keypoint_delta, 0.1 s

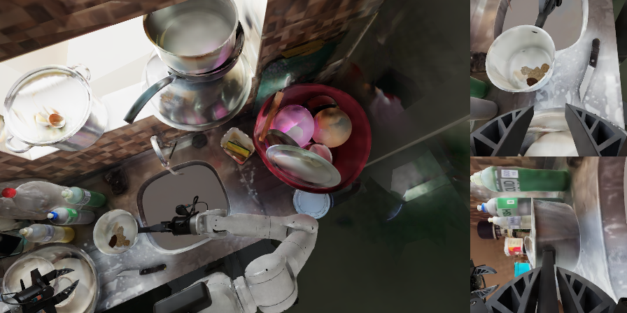R -310 1058 -5, -98 16 -7, 16 99 0, 15. L -526 937 -153, 39 85 36, 46 16 -87, 43. Camera 1159, 0 96 26, 100 0 0

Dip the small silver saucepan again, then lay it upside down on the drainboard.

R527498515502520500498489500 L500500500502501496498499504
